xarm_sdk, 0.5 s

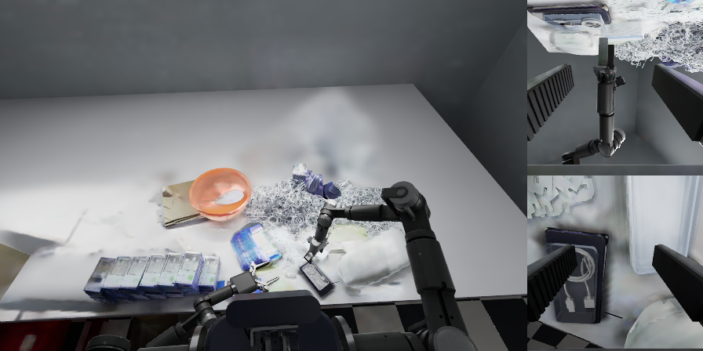R 479 -252 54, 4 -3 -100, 61 -79 4, 73. L 396 -45 120, 44 -87 -22, 89 45 -1, 74. Camera -88 20 1280, 67 -3 -74, -6 -100 -1
right.set_servo_cartesian([478.9, -251.9, 53.8, 177.5, -0.6, 37.5])
right.set_gripper_position(826)
left.set_servo_cartesian([396.0, -44.6, 119.8, -176.8, 77.3, 119.8])
left.set_gripper_position(839)

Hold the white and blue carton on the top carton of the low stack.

right.set_servo_cartesian([387.5, -249.4, 46.4, 180.0, 0.3, 31.0])
right.set_gripper_position(850)
left.set_servo_cartesian([396.0, -44.7, 119.8, -176.6, 77.2, 120.1])
left.set_gripper_position(845)
